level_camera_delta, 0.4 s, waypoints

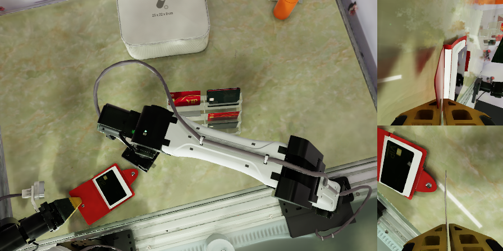R -118 696 41, -26 94 -20, 48 31 82, 0. L -305 777 -80, 73 47 49, 39 -88 26, 1. Camera 808, 0 99 17, 100 0 0

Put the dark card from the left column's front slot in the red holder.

R447480468462529522499 L500500500500500500499
